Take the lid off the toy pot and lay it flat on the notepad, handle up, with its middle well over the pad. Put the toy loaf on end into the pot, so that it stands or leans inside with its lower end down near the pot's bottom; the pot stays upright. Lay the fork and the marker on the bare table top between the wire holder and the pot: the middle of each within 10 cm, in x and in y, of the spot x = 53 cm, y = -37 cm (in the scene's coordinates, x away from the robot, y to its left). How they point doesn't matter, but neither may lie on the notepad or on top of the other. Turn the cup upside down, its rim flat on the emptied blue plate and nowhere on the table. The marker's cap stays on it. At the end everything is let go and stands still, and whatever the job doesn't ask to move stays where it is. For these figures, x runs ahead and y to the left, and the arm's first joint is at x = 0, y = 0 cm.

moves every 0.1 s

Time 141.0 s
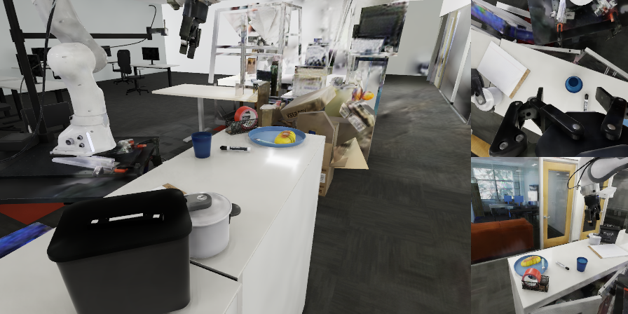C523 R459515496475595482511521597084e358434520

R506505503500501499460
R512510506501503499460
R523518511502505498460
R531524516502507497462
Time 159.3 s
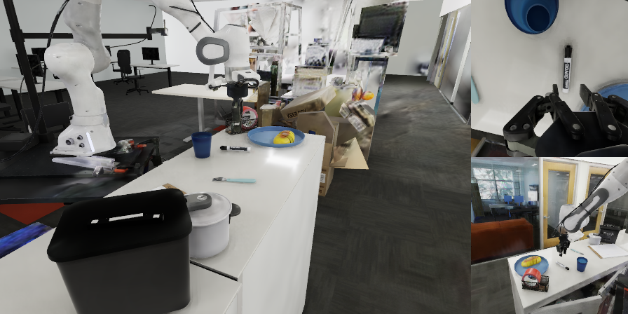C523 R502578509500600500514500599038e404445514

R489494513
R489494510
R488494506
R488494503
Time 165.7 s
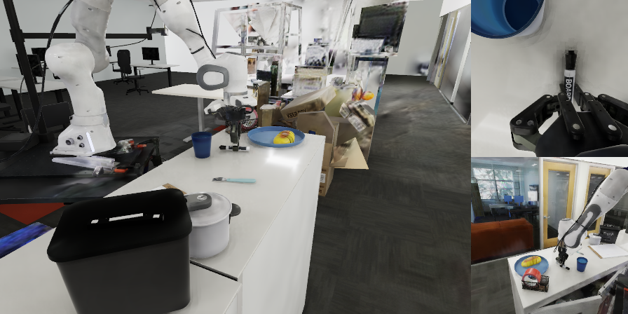C523 R501599512499600500516500599016e416453513

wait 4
R500491500
R500482500
R502472492
R503465485
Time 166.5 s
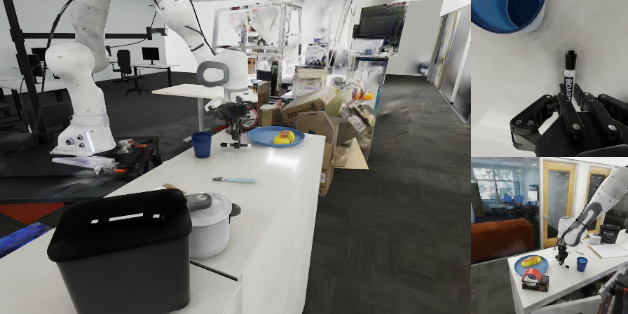C523 R502595511501600499516501599016e414452513

R505469473501498502490
R509477463501497502490
R512487456502495502490
R515496454502495503490
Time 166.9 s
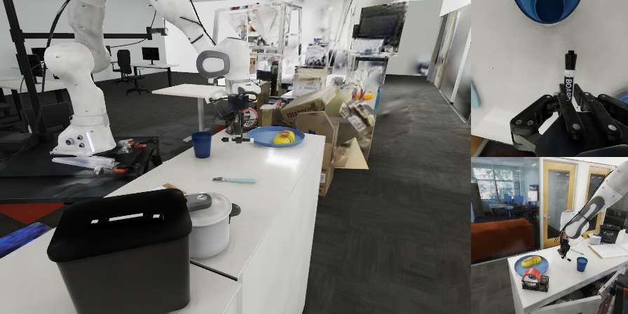C523 R504587500502600498515502599016e410449510

R516501454503495503490
R517505455503495503490
R517508455503495502490
R516509454503495502490
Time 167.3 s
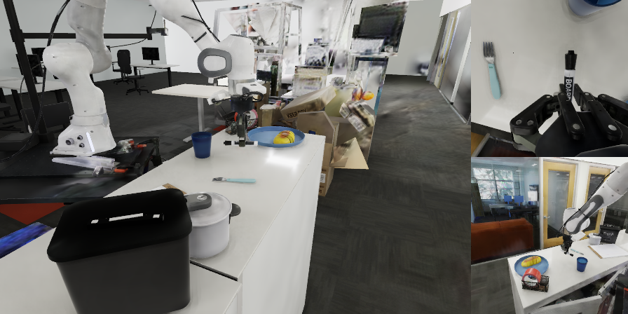C523 R506586486501600497512503599016e411451506

R514509454503494502490
R512508453504494502490
R510508453504494502490
R508508453504495502490
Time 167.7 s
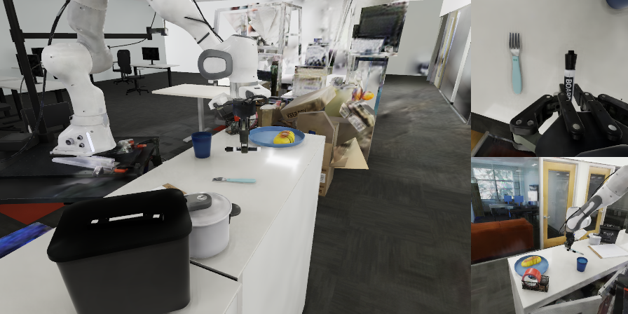C523 R507586472501600497508503600016e412453501

R505508453504495502490
R503508453504495502490
R500508454504494502490
R499508454503494502490
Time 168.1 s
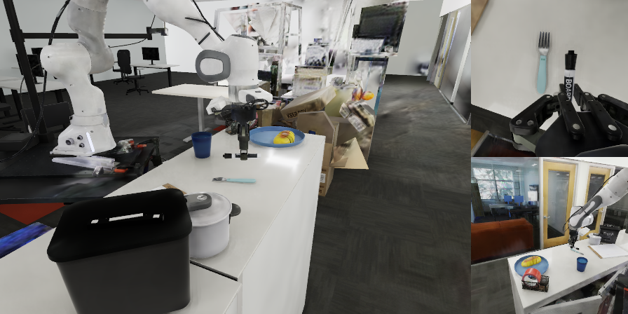C523 R506586457500600497504503600016e413455496

R496508454503494502490
R494508455504495501490
R493509454504495501490
R493510454504495501490
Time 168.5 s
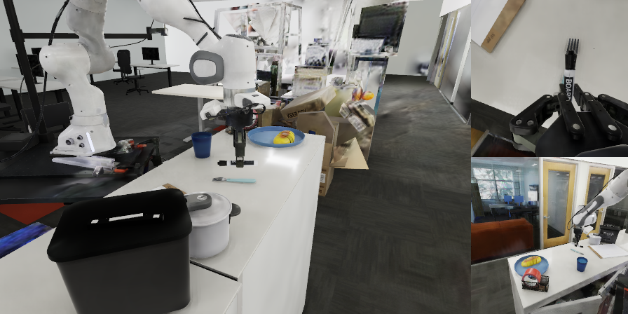C523 R502586443500600497501503600016e412457491

R494515456504495501490
R497520461504495501490
R501520472504496501490
R504525482504496501490
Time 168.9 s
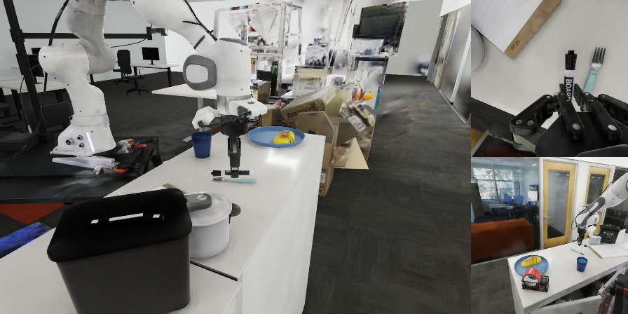C523 R498589432499600497499503600016e412459486

R506526489504497500490
R507525493504497500490
R507524495503498500490
R507522495503498499490
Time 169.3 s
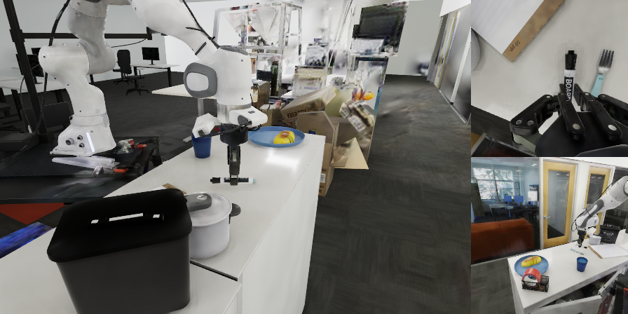C523 R498593431498600498498502600016e414462484

R508520496503498499490
R508517495502498498490
R508516495502498498490
R507516496502498498490
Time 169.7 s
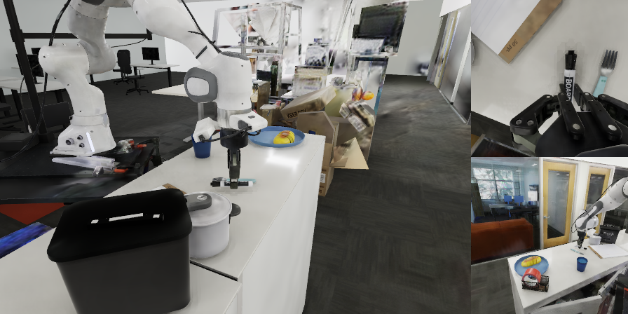C523 R498596431498600498498501600016e415464483

R505514497502498498490
R503511498502498498490
R503509498502498499490
R502508498502498499490
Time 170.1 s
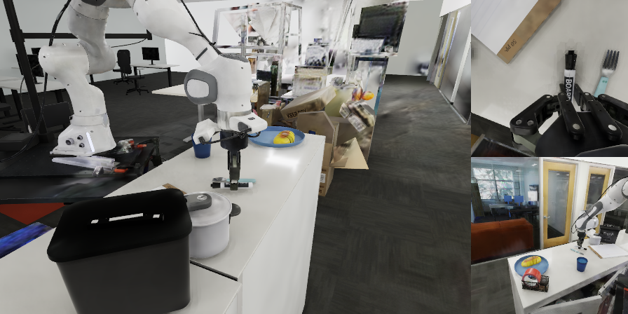C523 R498597432498600498498502600016e415464483

R502508498502498499490
R502508498502498499490
R502508498502498499523
R502508498502498499523
R503508498502499499523
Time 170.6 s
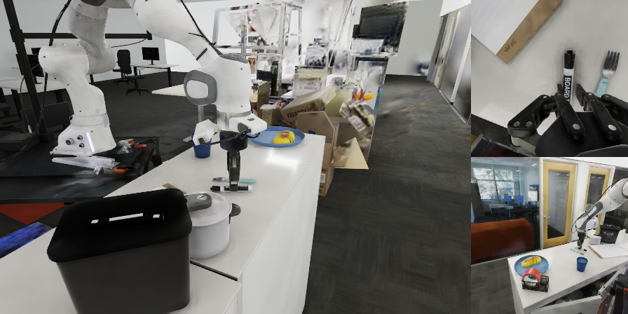C523 R498598432498600499497501600028e415464483

R503506498501499499514
R504504498501500499506
R504502498
R503500498
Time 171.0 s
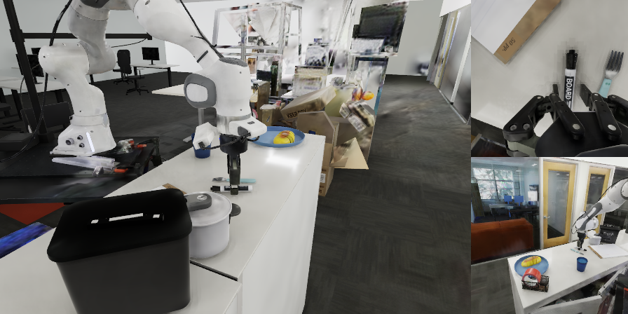C523 R498599431499600500496500600038e416465482

R502499499
hold
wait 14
R499491501
R499483501
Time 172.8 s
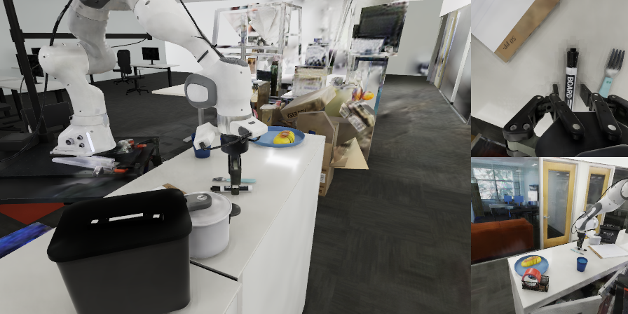C523 R499599431499600501496499600038e416465482

R498470496500499500500
R497459491
R493455481499498500530
R490457474499497500530
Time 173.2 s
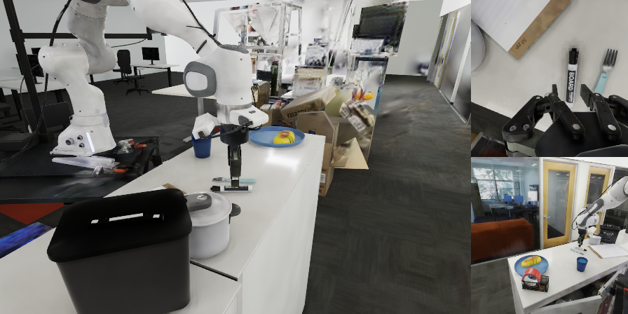C523 R498590428499600500496500600045e413462483

R487462469500496500528
R486468466500495500519
R487472464500495500511
R488474463500495500500
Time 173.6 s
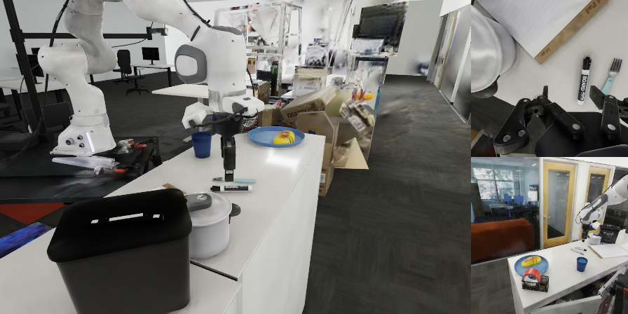C523 R494581417499600500493500600069e409460481

R489474463500495500500
R490474463500495500500
R490474462500494500500
R490475462500494500500
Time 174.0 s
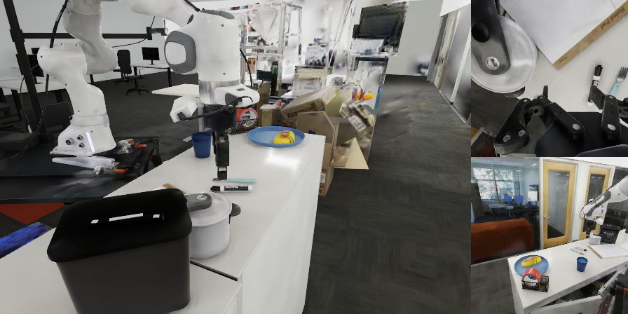C523 R489574407499600500488500599069e406460478

R491476461500495499500
R491477460500495499500
R492479459500495500500
R493480458500495500500
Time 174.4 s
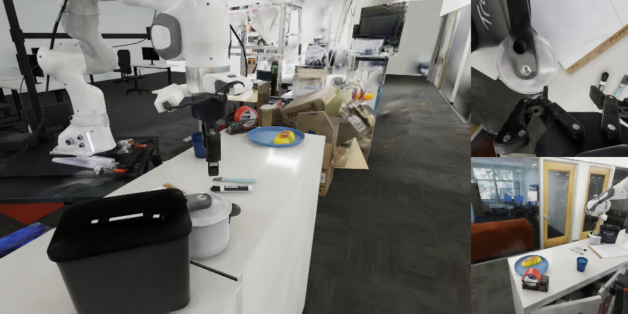C523 R485566396499600501484499599069e404461475

R494481458500495500500
R495484460499495500500
R498489468499496500500
R499491472499496500500
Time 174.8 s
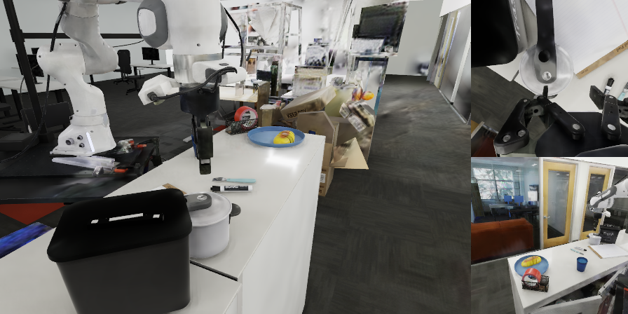C523 R481561386499600501481499598069e403463472

R500492476499497500500
R500493477499497500500
R500493479
R501496483
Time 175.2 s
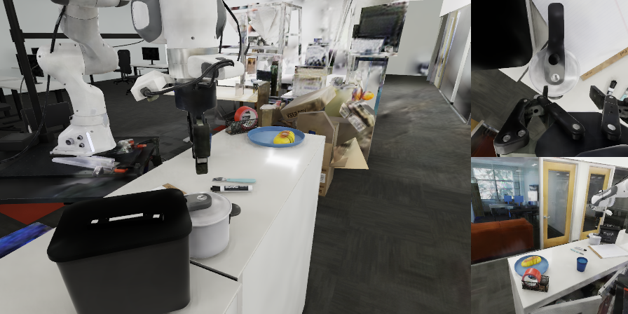C523 R480558381500600500479499598069e403465470

R501497485
R502497487500498500500
R501497487
R501496486
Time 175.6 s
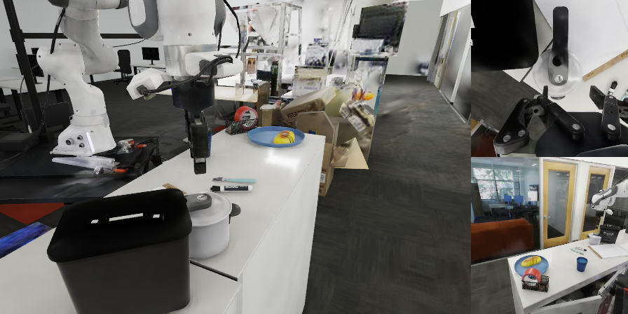C523 R480557379500600501478499598069e403466468

R500496485499498500500
R501498488
R502499490
R503501493
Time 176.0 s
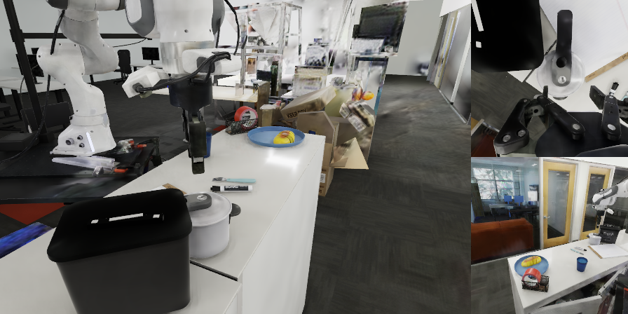C523 R479556377500600501477499597069e403467467

R503501494
R503501495
R502501495
R502501496
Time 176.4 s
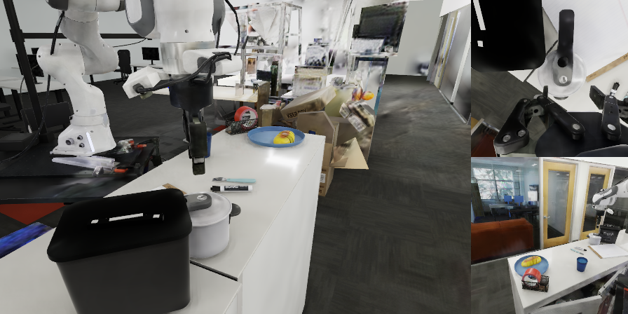C523 R479556376500600501477499597069e404468467

R502500497
R502500499
hold
hold
